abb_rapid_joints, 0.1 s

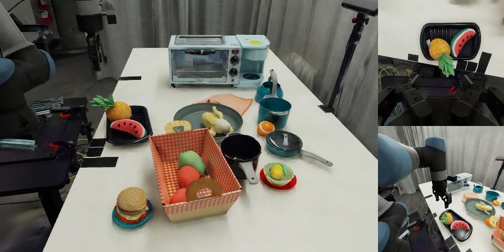R joints -209 -116 128 -101 -91 -31, 323 -29 238, 0 -1 -100, 4 -100 1, 78. Camera 450 -928 542, 16 83 -54, 98 -19 0
MoveAbsJ [-209.2,-116.3,127.5,-101.2,-90.5,-31.2], vmax, fine, tool0;
g_MoveTo 78.0;

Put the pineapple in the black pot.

MoveAbsJ [-211.5,-115.5,131.6,-105.9,-90.1,-49.9], vmax, fine, tool0;
